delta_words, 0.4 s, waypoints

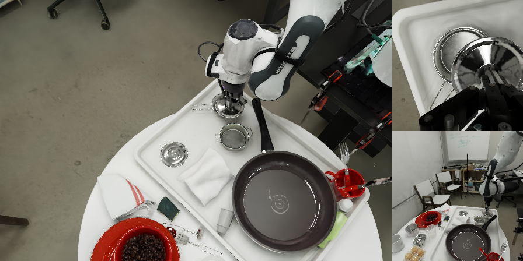R 113 937 580, 0 100 0, 58 0 -81, 2. Camera 1025, 0 89 45, 100 0 0

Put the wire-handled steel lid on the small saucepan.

R left 6 down 12 away 16 tipaway 0 close 2
